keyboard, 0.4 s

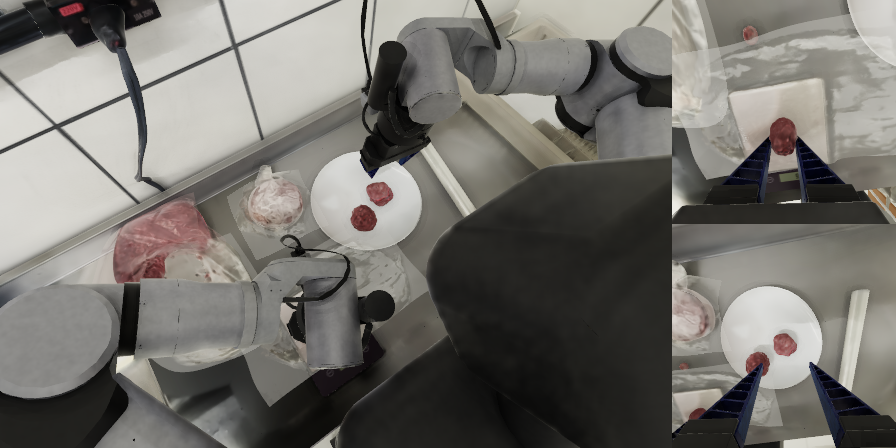R 106 623 419, -9 98 18, 89 0 45, 68. L -21 713 131, -8 98 19, 91 0 41, 34. Camera 750, 0 91 42, 100 0 0

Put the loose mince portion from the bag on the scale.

L> z18
